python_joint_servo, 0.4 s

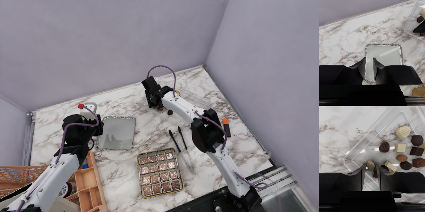R joints 19 149 131 -38 13 18, 581 -140 20, 58 -4 -81, -7 -100 0, 35. L joints -14 113 72 9 6 4, 516 169 97, 80 -29 -53, -35 -94 0, 26. Camera 125 -10 756, 50 -17 -85, -34 -94 -1
right.servo_j([0.334, 2.605, 2.289, -0.669, 0.224, 0.311])
right.gripper.move(0.035)
left.servo_j([-0.246, 1.973, 1.256, 0.165, 0.102, 0.061])
left.gripper.move(0.026)

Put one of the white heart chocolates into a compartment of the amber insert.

right.servo_j([0.334, 2.594, 2.281, -0.663, 0.225, 0.311])
right.gripper.move(0.029)
